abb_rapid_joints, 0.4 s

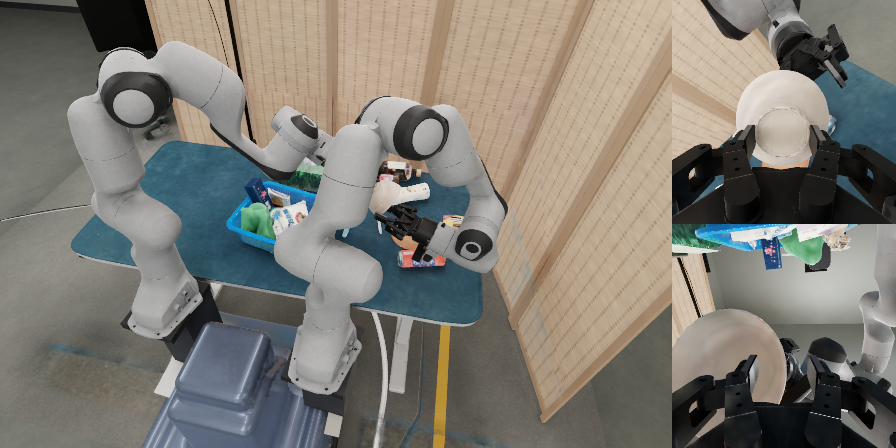R joints -12 29 -39 -136 57 54 -32, 315 -313 239, 15 97 16, -98 14 11, 45. L joints -15 3 -34 -131 -90 148 113, 369 -255 277, 1 -82 -57, -77 36 -53, 49. Camera -522 -440 1022, 67 22 -71, 31 -95 0
T_ROB_R: MoveAbsJ [-12.2,28.8,-39.3,-135.7,57.2,53.8,-31.5], vmax, fine, tool0;
T_ROB_R: g_MoveTo 44.8;
T_ROB_L: MoveAbsJ [-14.6,3.2,-33.6,-130.9,-90.0,148.3,113.1], vmax, fine, tool0;
T_ROB_L: g_MoveTo 48.9;

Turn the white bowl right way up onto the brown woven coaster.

T_ROB_R: MoveAbsJ [-12.1,28.3,-39.3,-136.0,57.1,54.4,-31.4], vmax, fine, tool0;
T_ROB_R: g_MoveTo 4.9;
T_ROB_L: g_MoveTo 9.1;
